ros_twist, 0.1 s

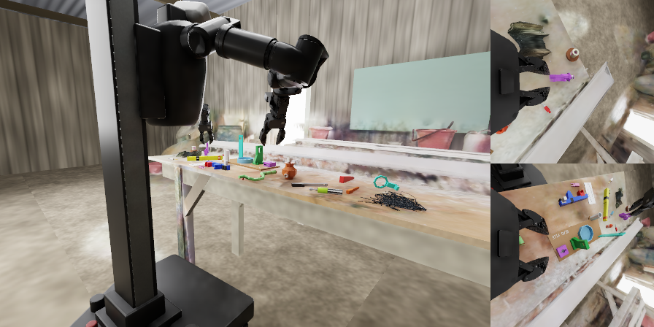R 422 -181 135, 38 43 -82, 81 -58 7, 60. L 573 437 88, 37 33 -87, 67 -74 1, 32. Camera -577 -840 258, 76 62 -18, 63 -77 0

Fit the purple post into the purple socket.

right_twist: {linear: {x: 0.000, y: 0.000, z: 0.000}, angular: {x: 0.00, y: 0.00, z: 0.00}}
right_gripper: {position: 0.060}
left_twist: {linear: {x: 0.000, y: 0.000, z: 0.000}, angular: {x: 0.00, y: 0.00, z: 0.00}}
left_gripper: {position: 0.032}
